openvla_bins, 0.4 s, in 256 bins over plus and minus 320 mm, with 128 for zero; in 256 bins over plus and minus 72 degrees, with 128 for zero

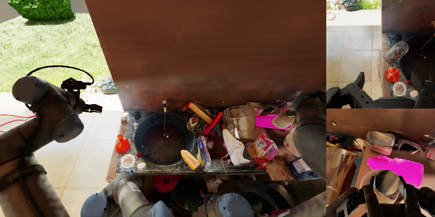R 813 31 836, -9 17 98, 98 -15 12, 47. L -352 15 644, -1 21 98, 100 0 1, 88. Camera 911, -1 -66 -75

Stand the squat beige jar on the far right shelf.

150 100 116 128 146 148 18 128 128 128 128 128 128 255
